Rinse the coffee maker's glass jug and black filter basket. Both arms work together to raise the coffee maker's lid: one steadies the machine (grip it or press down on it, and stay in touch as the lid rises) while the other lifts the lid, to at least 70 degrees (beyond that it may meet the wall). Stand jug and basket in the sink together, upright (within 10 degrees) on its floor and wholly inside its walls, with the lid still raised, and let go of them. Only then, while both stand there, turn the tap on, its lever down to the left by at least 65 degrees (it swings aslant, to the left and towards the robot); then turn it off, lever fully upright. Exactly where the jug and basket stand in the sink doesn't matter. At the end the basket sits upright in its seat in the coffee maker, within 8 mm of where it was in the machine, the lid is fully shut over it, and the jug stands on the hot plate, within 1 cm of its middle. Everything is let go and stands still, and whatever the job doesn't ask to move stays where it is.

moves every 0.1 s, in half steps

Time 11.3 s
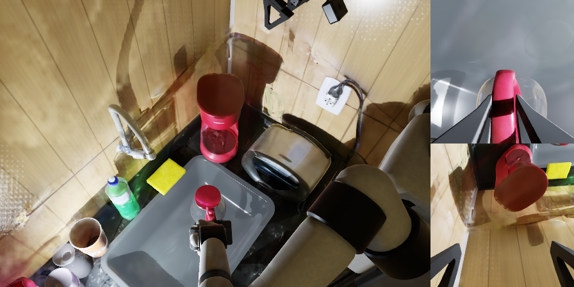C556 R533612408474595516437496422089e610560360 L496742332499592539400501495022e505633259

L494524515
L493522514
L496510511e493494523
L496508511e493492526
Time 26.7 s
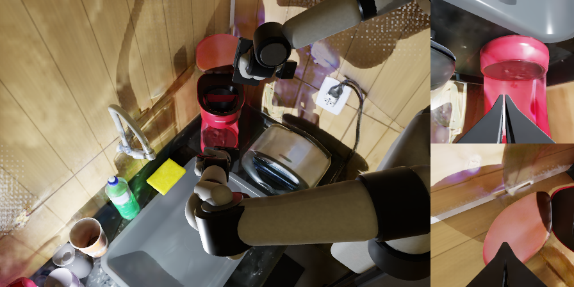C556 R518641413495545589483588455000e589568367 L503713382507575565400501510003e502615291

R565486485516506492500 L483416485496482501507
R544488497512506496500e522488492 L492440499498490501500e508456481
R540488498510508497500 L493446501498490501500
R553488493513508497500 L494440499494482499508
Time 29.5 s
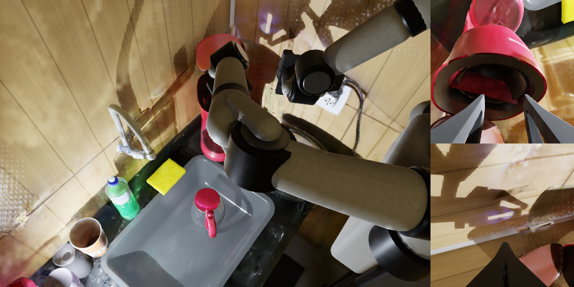C556 R544636406507525597490596476000e600561356 L502672401481593532413499451038e512592307

L505494522
L505492519
L504490512
L504490507
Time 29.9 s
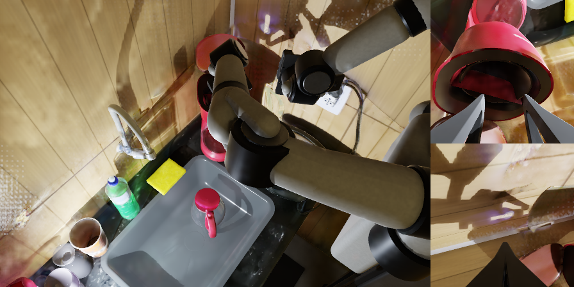C556 R544636406507525597490596476000e600561356 L503672402481593532413499451038e512593309

L501490507
L501490507
L502490509
L502492506
L501494504
L501496502
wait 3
L500516513500500500505
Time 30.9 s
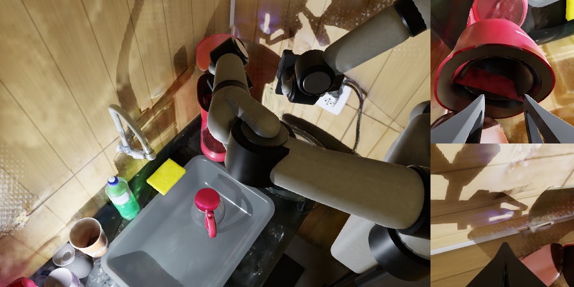C556 R544636406507525597490596476000e600561356 L503672403481593532413499451039e512593309

L501532520500500500505
L503540523
L504530512
L499524508499500498509
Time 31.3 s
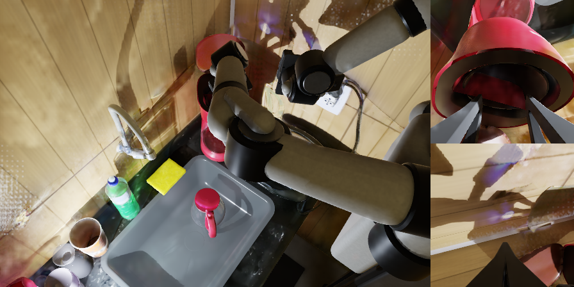C556 R544636406507525597490596476000e600561356 L503676407482593532413500452042e512596313

L495522507500500500509
L497524505500502500505
L501522507
L498520507e492522506
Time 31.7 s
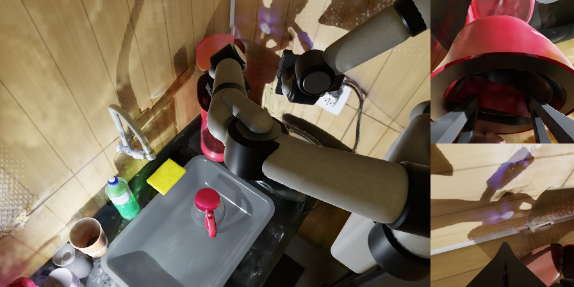C556 R544636406508525597490596476000e600561356 L502680408481593532412499452051e512599315

L499520506e493522504
L498520504
L497516503
L500508500499500498517
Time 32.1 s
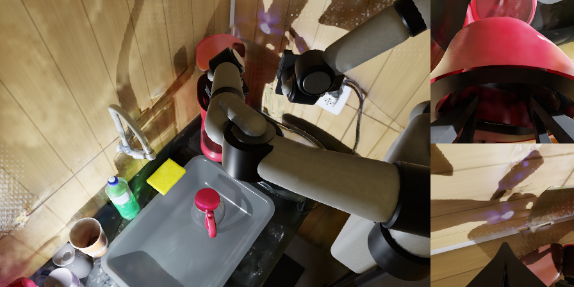C556 R544636406508525597490596476000e600561356 L502683409481593532412499452054e511602315

L502504499499500498517
L500504500500500500510
L500504500
L502504499
L502504499
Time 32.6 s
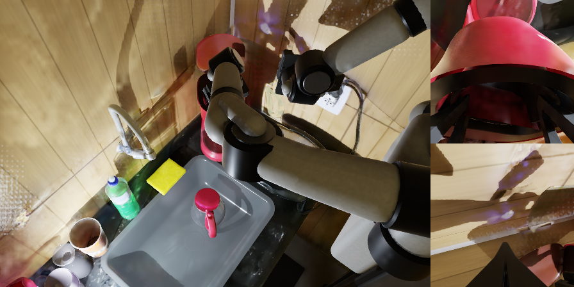C556 R544636406508525597490596476000e600561356 L502683409481593532412499452066e511602315

L502504499500500500519
L502504499500500500519
L500502500500500500517
L499502498500500500515
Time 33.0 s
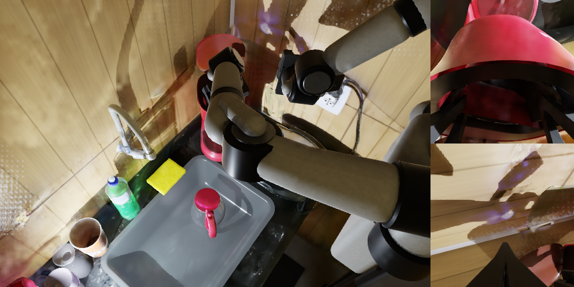C556 R544636406508525597490596476000e600561356 L502682410481593533413500452070e511602315

L499502498500500500514
L499502498500500500514
L499502498500500500514
L499502498500500500514
L502502499500500500514
L500502500500500500514
L502502499499500498514
L502502499499500498514
L499472498500500500514
L499444498500500500514
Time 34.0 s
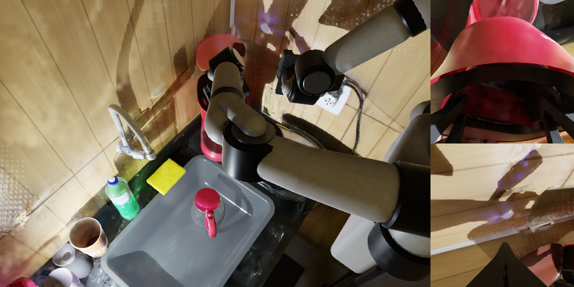C556 R544636406508525597490596476000e600561356 L502682409482593532412500452070e511601315

L497412500500500500514
L495390507503500503514
L495382494503500503514e504456471
L493386475503498503514e499458457
